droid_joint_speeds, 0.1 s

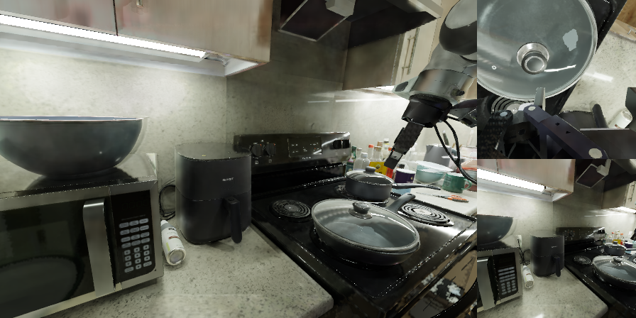R joints 1 -30 -18 -140 10 119 -44, 427 -79 308, 20 27 -94, -45 88 15, 82. Camera 163 451 423, 88 -42 -22, -42 -91 3

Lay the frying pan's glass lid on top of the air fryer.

[0.41, -0.01, -0.80, -0.51, 0.70, 0.98, -1.49, 0.12]
